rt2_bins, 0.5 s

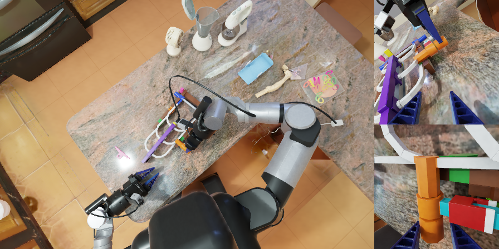R 256 -109 47, -18 54 -82, 34 -75 -57, 35. L 226 73 67, 22 -97 -14, -85 -12 -52, 35. Camera 223 -84 960, 15 -7 -99, -43 -90 0

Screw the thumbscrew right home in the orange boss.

0 127 129 128 62 96 133 169 128 128 128 128 128 128 170
